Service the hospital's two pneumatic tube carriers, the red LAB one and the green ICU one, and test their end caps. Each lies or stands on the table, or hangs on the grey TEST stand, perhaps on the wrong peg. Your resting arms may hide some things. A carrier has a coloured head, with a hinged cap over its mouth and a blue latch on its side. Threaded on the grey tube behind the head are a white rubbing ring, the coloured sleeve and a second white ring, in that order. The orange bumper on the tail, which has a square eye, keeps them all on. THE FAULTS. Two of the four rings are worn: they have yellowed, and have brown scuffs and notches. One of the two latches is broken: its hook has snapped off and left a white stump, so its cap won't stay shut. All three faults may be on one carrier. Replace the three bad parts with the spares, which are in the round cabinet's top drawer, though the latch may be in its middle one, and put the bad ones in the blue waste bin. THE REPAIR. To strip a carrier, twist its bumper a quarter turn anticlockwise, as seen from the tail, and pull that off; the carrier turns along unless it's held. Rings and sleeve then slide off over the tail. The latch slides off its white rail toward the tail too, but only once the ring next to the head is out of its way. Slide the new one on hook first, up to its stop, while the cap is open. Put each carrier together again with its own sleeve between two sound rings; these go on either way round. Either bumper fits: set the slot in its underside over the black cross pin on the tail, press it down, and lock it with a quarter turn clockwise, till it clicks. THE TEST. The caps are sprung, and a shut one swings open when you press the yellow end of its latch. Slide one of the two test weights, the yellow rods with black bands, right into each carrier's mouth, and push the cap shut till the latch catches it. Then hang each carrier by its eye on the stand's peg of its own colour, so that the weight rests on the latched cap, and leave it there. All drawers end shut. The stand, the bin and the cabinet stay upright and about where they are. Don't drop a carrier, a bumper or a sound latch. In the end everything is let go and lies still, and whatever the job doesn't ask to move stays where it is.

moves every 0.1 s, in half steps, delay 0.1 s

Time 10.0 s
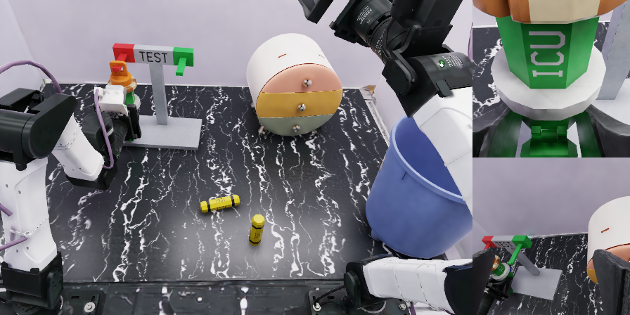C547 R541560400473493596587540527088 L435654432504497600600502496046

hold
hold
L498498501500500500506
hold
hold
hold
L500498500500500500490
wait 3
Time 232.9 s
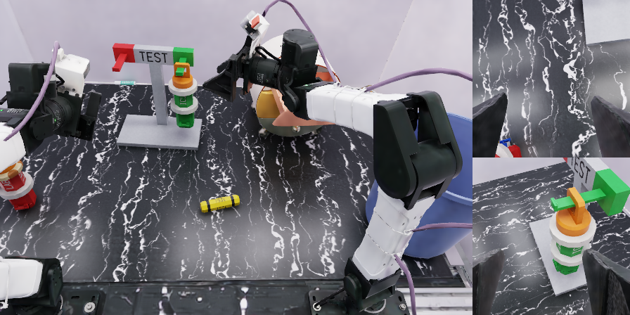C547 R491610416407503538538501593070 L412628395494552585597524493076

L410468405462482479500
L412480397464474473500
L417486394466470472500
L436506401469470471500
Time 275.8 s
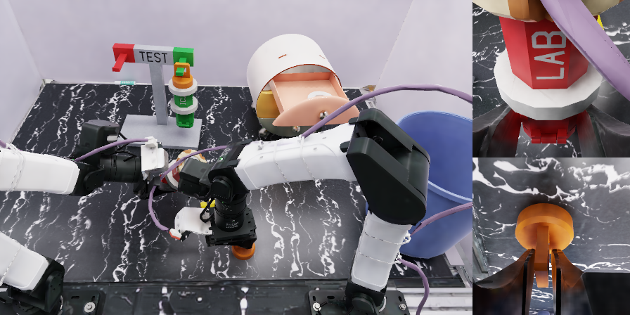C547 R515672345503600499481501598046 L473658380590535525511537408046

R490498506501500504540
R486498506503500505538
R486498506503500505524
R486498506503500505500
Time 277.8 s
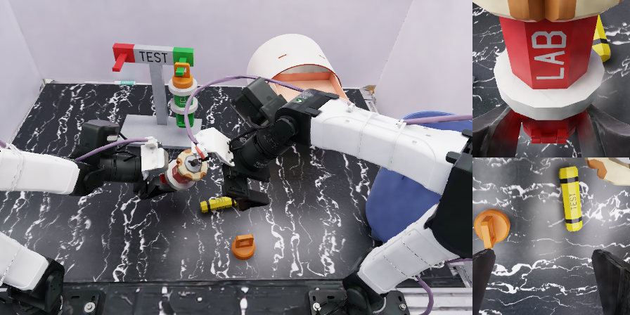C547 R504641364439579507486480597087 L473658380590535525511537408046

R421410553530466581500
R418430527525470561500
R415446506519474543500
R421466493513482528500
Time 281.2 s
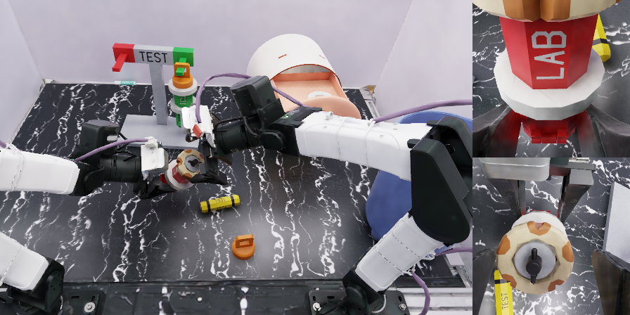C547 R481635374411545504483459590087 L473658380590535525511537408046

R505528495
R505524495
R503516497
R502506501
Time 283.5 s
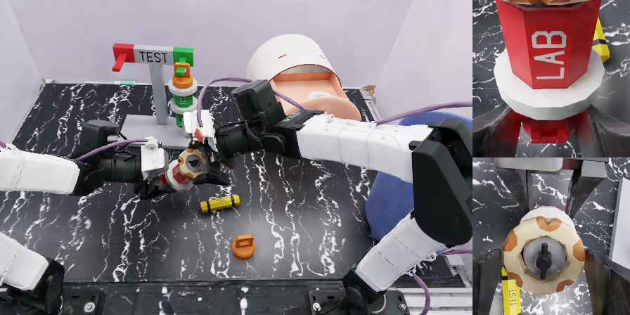C547 R483636371412547503483461591071 L473658379591535524511536408046

R544434485496504499490
R555424490494508500490
R591416502481528501490
R615408511470542502490
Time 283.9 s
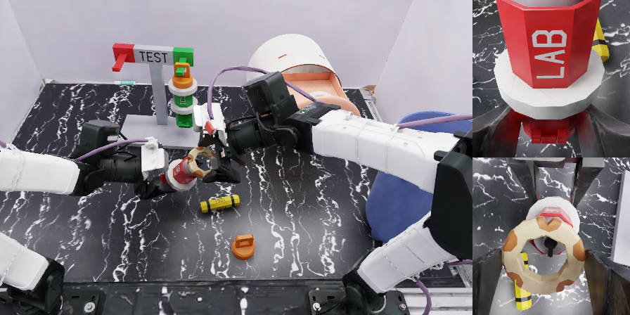C547 R491630370413549505486466593071 L473658379591535524511536408046

R633404514462558502490
R636406510458564501490
R636412502458570501490
R639418499458574501490
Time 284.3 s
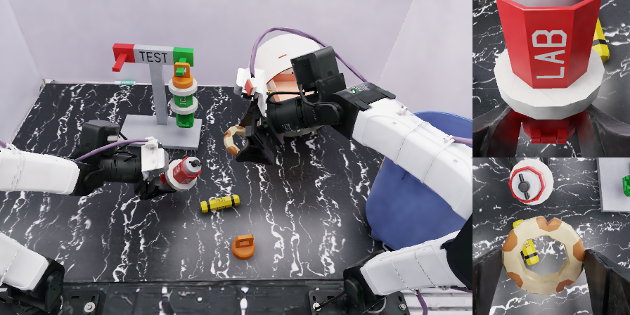C547 R511617375416549524517481597071 L473658379591535524511537408046

R644426496461582500490
R649428495465586499490
R650434489469590498490
R651438485472592496490
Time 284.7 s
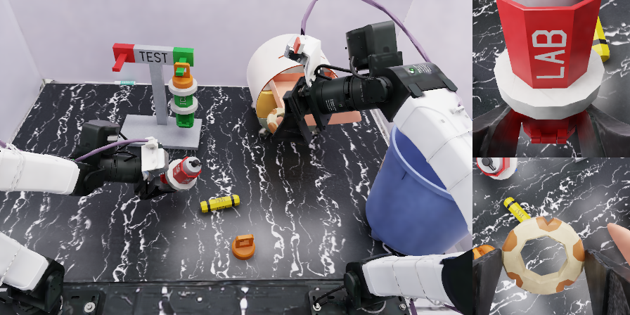C547 R532606377431554548554496584071 L473658379590535525511537408046

R651446479474596497490
R650452475476596498490
R650460468478598496490
R648464466481598495490
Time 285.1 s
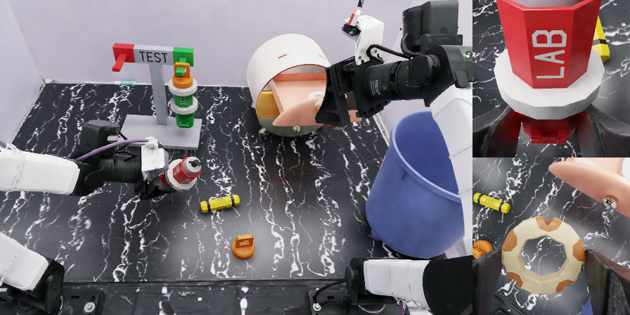C547 R555599377459561568587503550071 L473658379590535525511537408046

R647472462481598495490
R649478462483598495490
R654492461481598495490
R654500459481598495490
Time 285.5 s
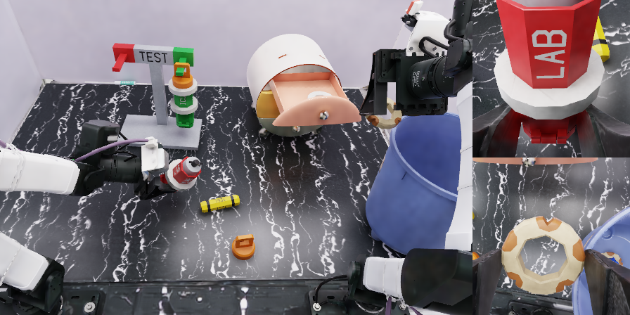C547 R577596373494567574600504504071 L473658379590535525511537408046

R653512455480596497490
R654516453480594497490
R642522452482586497490
R629528452482576499490
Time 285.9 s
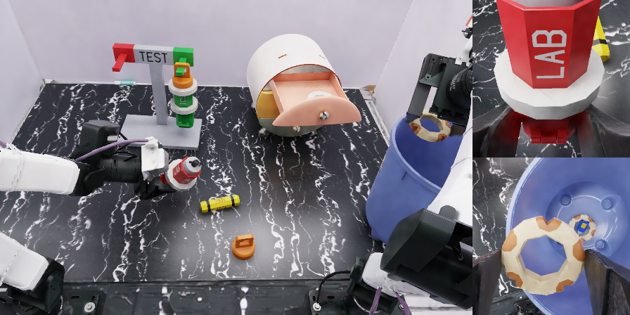C547 R599600368525575561591503459071 L473658379590535525511537408046

R592540461488556499490
R562552471492538498490
R533568484495522495490
R523564492503512490490
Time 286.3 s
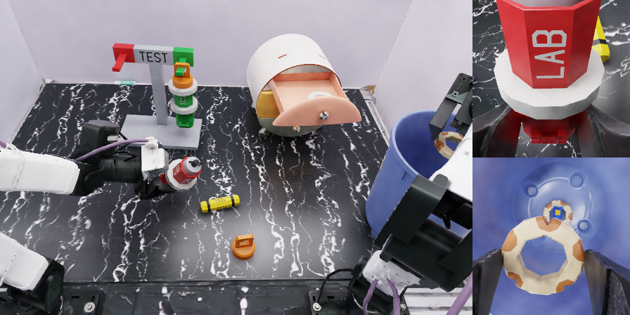C547 R609611364533582547580502440071 L473658379590535525511537408046

R519558497508510486490
R520554501511508484490
R524542504511508484490
R525532507508506486490
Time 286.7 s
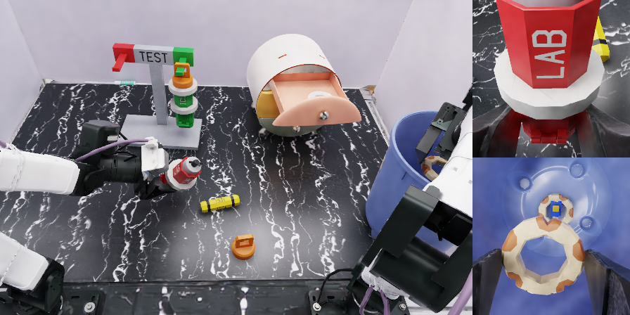C547 R608625362533582546580502439071 L473658379590535525511537408046

R525506509508506486490
R523490506508506486490
R520482503508506486490
R516482500506506487490
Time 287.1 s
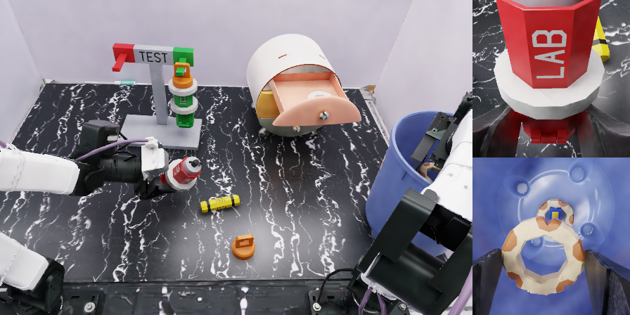C547 R609627364535581548580502439071 L473658379590535525511536408046

R516486496505506491490
R514486495503506490490
R511488497502506492490
R509490496502506494490
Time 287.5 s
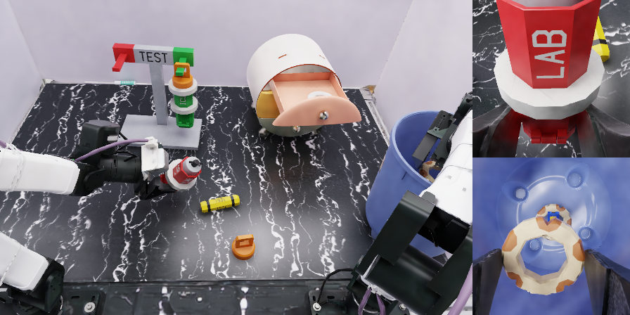C547 R610626363538579548579500438071 L473658379590535525511536408046

R507494498
R504498501
R502498501
hold
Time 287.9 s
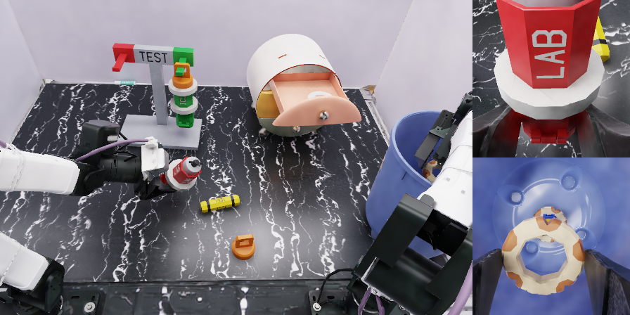C547 R611626363540578548578499437071 L473658379590535525511536408046

hold
hold
R499498502500498500516
R499498502500498500516
R500498500500498500515
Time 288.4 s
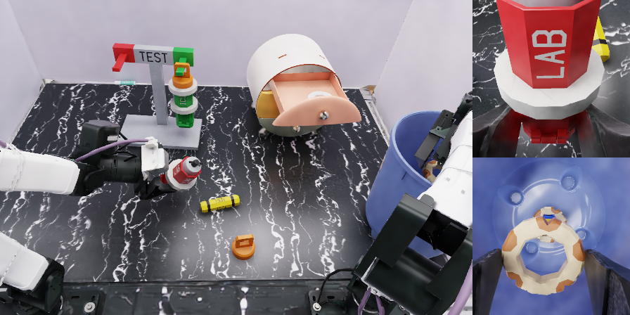C547 R611626363540578548578499437084 L473658379590535525511536408046

hold
hold
hold
hold
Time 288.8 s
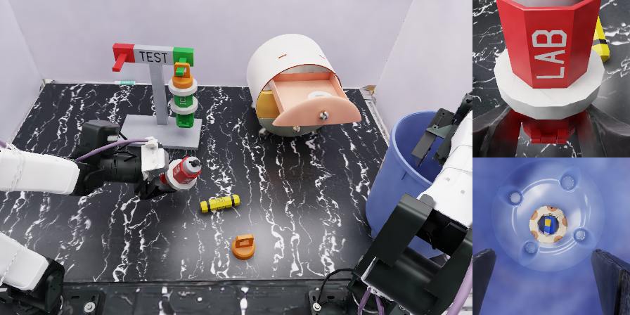C547 R611626363540578548577499437086 L473658379590535525511536408046

R499496502
R499492502
R499476502
R499458502
R496428499
R493410494
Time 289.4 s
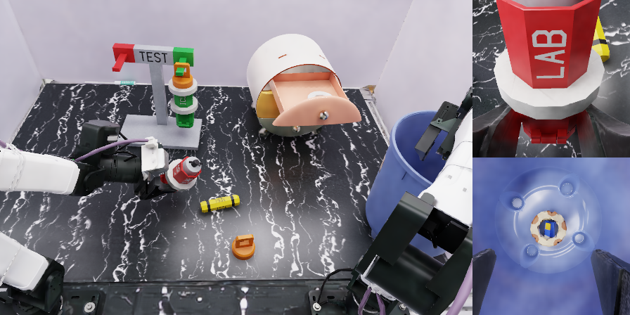C547 R613619364542576550577499437086 L473658379590535525511536408046

R491402489495500505500
R485410486492500508500
R465440501489500518500
R447464519487500525500
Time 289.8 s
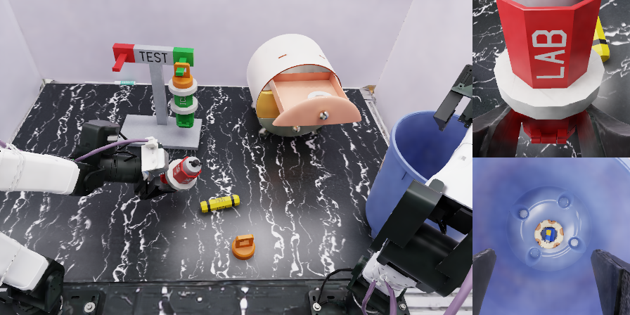C547 R614600366544573552577499436086 L473658379590535525511537408046

R431490539489496526500
R424500550492492523500
R428502551493492517500
R450500532495498511500
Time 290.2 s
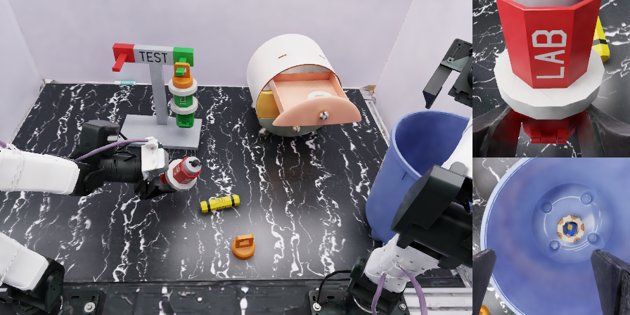C547 R604596376533577554582505443086 L473658379590535525511537408046

R456500540496496505500
R454504546497492503500
R446504560500486500500
R460504549500490500500
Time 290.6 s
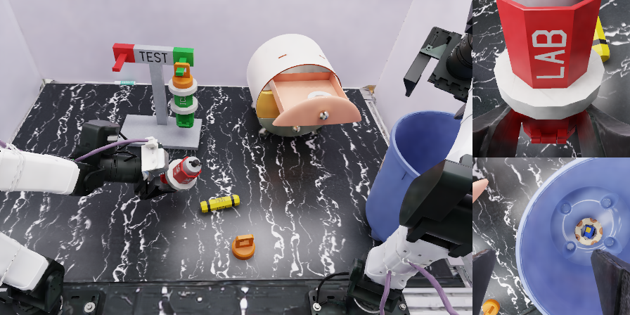C547 R596596383527578556586506450086 L473658379590535525511537408046

R465506553501492498500
R465504561503490497500
R454506577504486495500
R462506562503488497500
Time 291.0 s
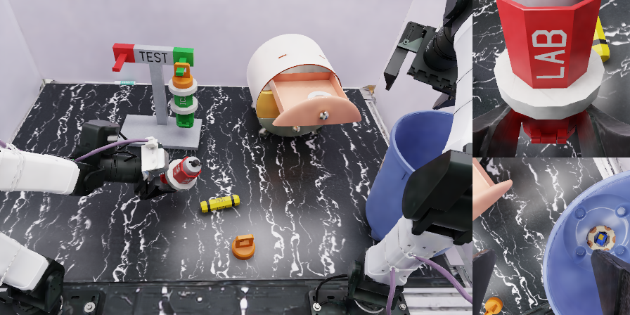C547 R589597391523578558590505458086 L473658379590535525511537408046

R464510563501490496500
R464512563501492496500
R455516575501488496500
R461516560501490498500
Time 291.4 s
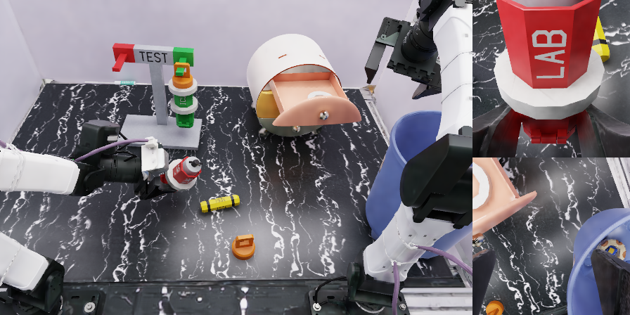C547 R583600401519579559594504465086 L473658379590535525511537408046

R463522558499492498500
R461524558499494498500
R449528567499492496500
R458526555499494498500
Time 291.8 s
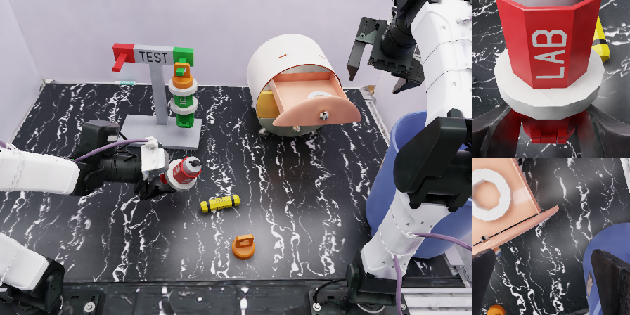C547 R577604409515580558596502471086 L473658379590535525511537408046

R461534552497496497500
R463534552497496497500
R457538557495496496500
R461534545496496499500
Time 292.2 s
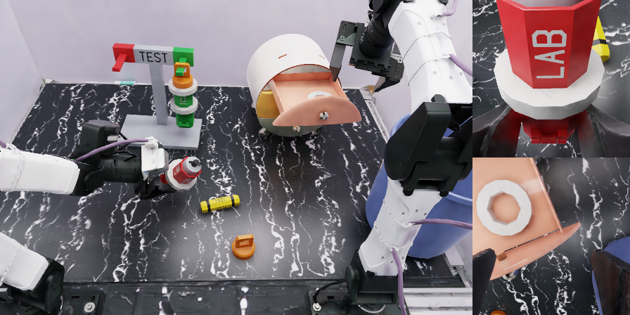C547 R571610417513582556597501476086 L473658379590535525511537408046

R467534537494498498500
R474526526
R474522526499500498500
R472524526497500497500
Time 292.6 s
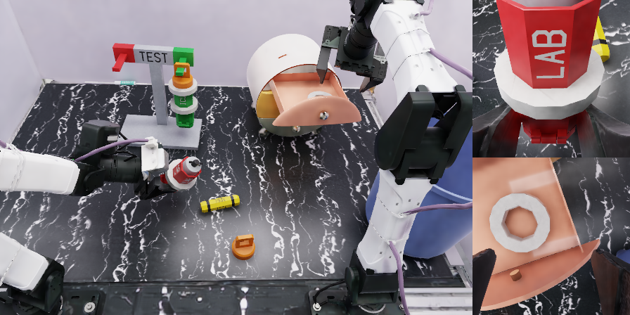C547 R567615421512584554598500478086 L473658379590535525511537408046

R477522523
R485514517
R487512511499502498500
R487510511
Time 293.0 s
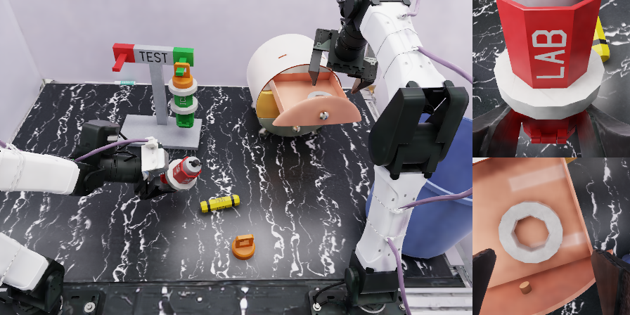C547 R565617424512584552598499479086 L473658379590535525511537408046

R484514512499502498500
R482518514497500497500
R484516514
R487512511
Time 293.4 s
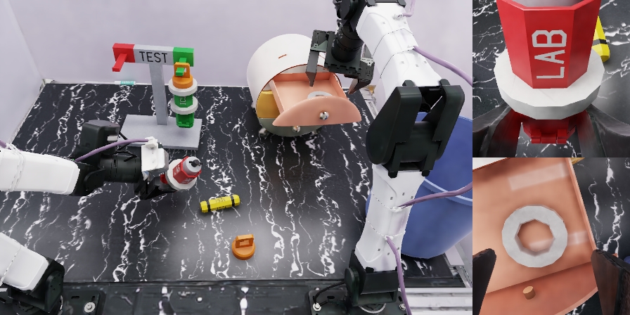C547 R563619426511585552598499480086 L473658379590535525511537408046

R493506504
R493504502
R493502502
R493502502
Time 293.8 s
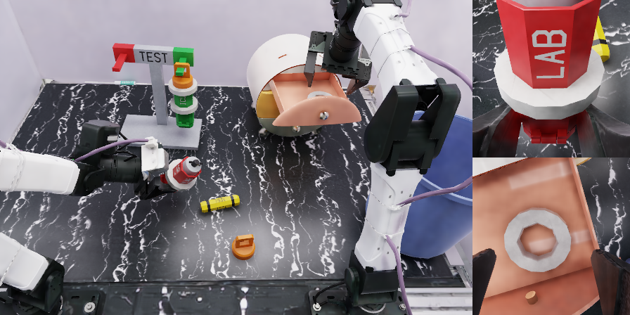C547 R563620426512585551598498480086 L473658379590535525511537408046

R493502502
R496502501
hold
hold
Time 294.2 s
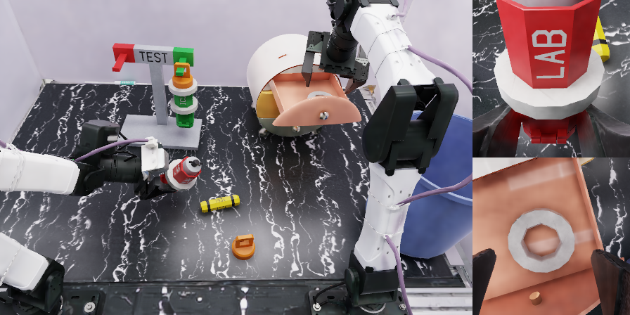C547 R562620426513585551598498480086 L473658379590535525511537408046

hold
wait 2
R498512499
R498524499
R496536499499502502500
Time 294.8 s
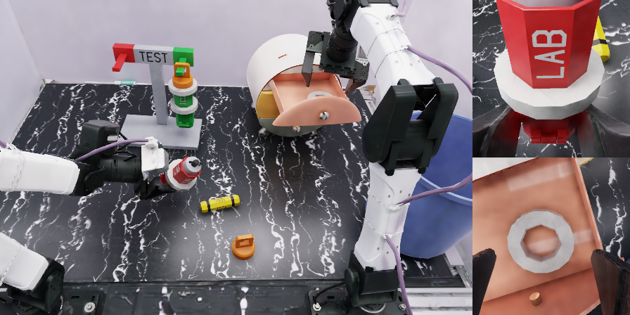C547 R562620427513585552598498479086 L473658379590535525511537408046

R495544495
R496524493
R495508495508500502500
R495498495510500501500
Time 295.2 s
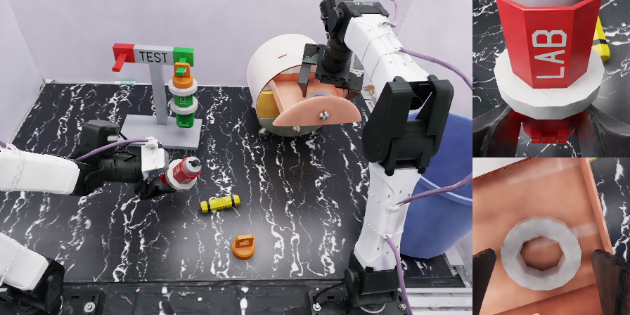C547 R562629427513587548598497479086 L473658379590535525511537408046

R496500493510500501500
R496494493508500500500
R498494491508502500500
R499498489508502502500
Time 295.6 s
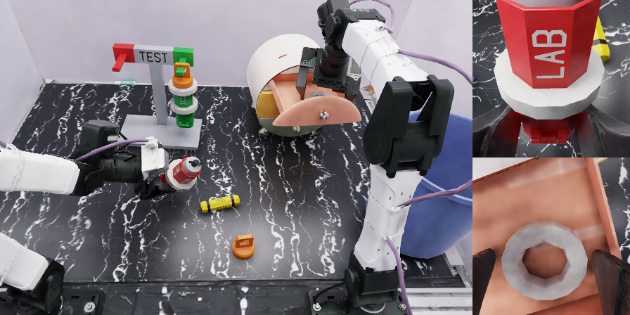C547 R561631428513586550598497478086 L473658379590535525511537408046

R499504487506502502500
R500502485
R499502487
R500502485
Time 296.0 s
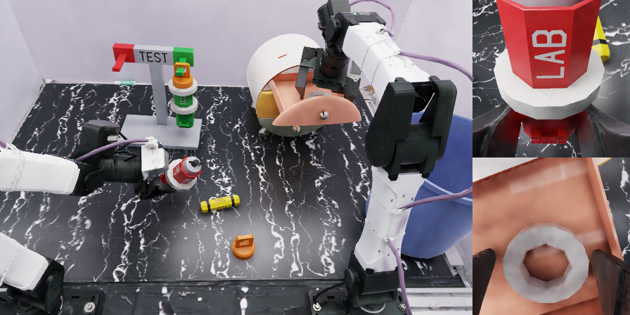C547 R561631428513584552597499477085 L473658379590535525511537408046

R500502484
R500502484
R500502484
R500502484
